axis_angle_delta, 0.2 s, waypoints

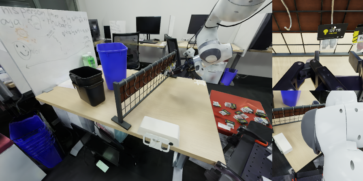R 667 -160 132, 79 21 -57, 26 -96 0, 58. Camera 229 513 460, 67 -51 -54, -61 -79 -1

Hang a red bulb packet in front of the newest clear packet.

position: -2.8 -1.2 2.3; rotation: 0.02 -0.12 0.99 0.3; gripper: 5.8
